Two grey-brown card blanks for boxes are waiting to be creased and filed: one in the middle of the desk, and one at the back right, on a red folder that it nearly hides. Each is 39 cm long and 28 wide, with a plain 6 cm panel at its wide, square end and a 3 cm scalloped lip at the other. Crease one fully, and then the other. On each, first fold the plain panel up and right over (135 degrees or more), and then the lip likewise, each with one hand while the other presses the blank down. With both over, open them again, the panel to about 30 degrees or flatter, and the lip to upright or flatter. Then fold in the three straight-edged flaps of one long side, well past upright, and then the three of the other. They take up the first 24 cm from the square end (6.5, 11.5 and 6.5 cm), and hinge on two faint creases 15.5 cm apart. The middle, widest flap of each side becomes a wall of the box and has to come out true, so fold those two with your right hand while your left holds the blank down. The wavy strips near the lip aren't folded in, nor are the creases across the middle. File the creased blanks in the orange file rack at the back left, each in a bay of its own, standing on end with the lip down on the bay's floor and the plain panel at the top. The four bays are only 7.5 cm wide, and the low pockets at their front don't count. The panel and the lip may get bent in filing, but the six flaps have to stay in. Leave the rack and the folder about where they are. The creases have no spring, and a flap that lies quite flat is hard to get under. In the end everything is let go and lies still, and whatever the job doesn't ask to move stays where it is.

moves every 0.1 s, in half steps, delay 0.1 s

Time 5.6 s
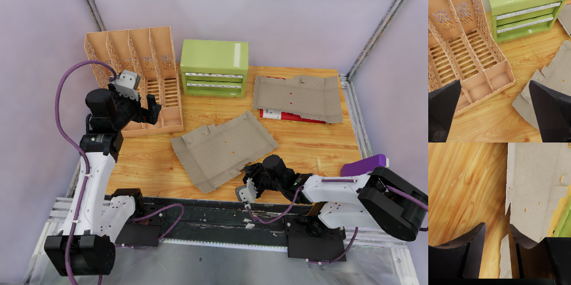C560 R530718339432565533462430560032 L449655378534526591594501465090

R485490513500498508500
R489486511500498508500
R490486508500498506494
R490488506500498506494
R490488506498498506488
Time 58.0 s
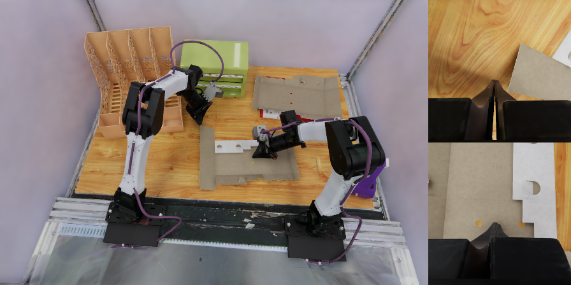C560 R539719358416555496496500600000 L489719398544590494546471416000

R508518496496502490500 L502498508
R508518496496502490500 L504496506
R508518496496502490500 L504498504
R508518496496502490500 L504500502
R508518496496502490500
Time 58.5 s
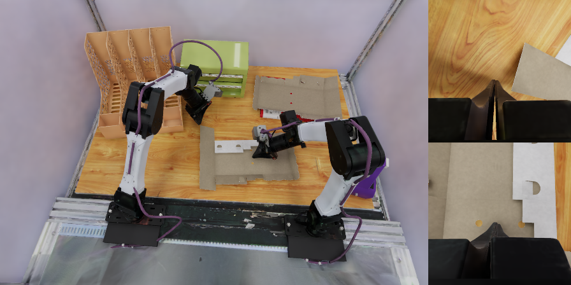C560 R539719358416555496496500600000 L489720398544590494547471416000

R508518496496502490500
R508518496496502490500
R508518496496502490500
R508518496496502490500
R508518496496502490500
R508518496496502490500 L504500494
R508518496496502490500 L504500492
R508518496496502490500 L506498492498502498500
R508518496496502490500 L505498488
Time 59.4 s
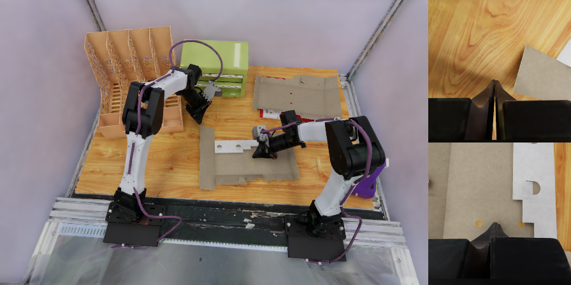C560 R539719358416555496496500600000 L489720399545589495547472416000

R508518496496502490500 L503498478
R508518496496502490500 L504498468
R508518496496502490500 L510478463
R508518496496502490500 L520448467
R508518496496502490500 L534418460
R508518496496502490500 L537400446
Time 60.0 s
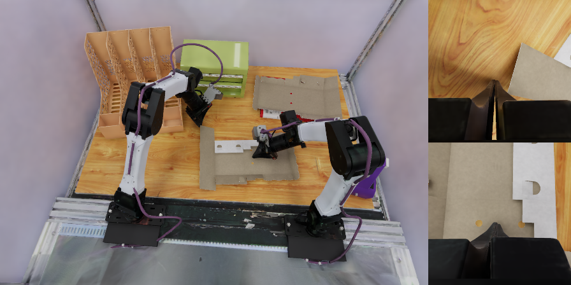C560 R539719358416555496496500600000 L490720396544589494547471417000

R508518496496502490500 L538408426
R508518496496502490500 L533430402
R508518496496502490500 L521460405
R508518496496502490500 L509480435496498504500
R510518496496502490500 L503488474
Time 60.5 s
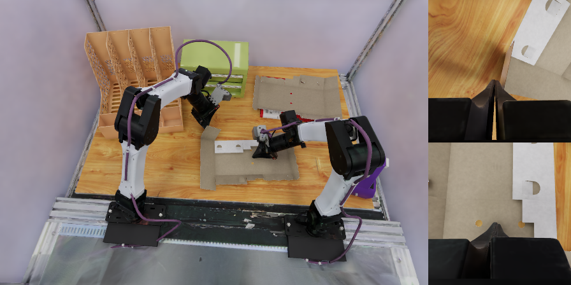C560 R539719358416555496495500600000 L497708385546589494545471415000

R510518496496502490500 L496490492
R508518496496502490500 L496490494
R508518496496502490500 L502496468
R510518496496502490500 L509502441
R510518496496502490500 L519506429
